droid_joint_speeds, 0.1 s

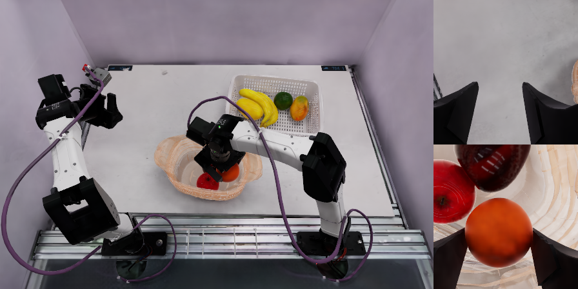R joints 60 113 98 -66 9 13, 210 14 106, 22 4 -98, 70 -70 13, 74. L joints 26 77 74 -45 38 35, 340 369 240, 74 -34 -59, -41 -91 0, 59. Camera -204 30 933, 52 2 -85, 0 -100 -2

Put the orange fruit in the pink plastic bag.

[0.00, 0.02, -0.07, 0.10, 0.00, 0.01, 0.42, 0.00, 0.00, 0.00, 0.00, 0.00, 0.00, 0.30]
